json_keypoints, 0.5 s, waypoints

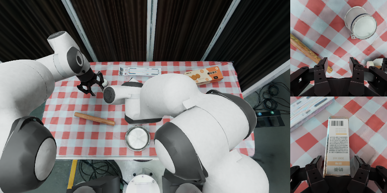R 544 -29 29, 36 -38 -85, -73 -68 0, 64. L 527 201 137, -25 -22 -94, 62 -78 2, 44. Camera 167 -45 893, 39 -1 -92, -2 -100 0
{"right": {"points": [500.7, 17.0, 130.3, 575.3, -0.3, 28.7, 513.7, -57.9, 28.3]}, "left": {"points": [557.7, 227.1, 250.5, 547.3, 175.4, 138.0, 507.3, 225.7, 136.9]}}

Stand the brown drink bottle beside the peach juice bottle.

{"right": {"points": [502.5, 16.8, 125.6, 560.7, -16.0, 24.0, 531.8, -42.7, 23.6]}, "left": {"points": [557.6, 226.2, 250.2, 547.3, 174.8, 137.7, 507.7, 224.7, 136.5]}}
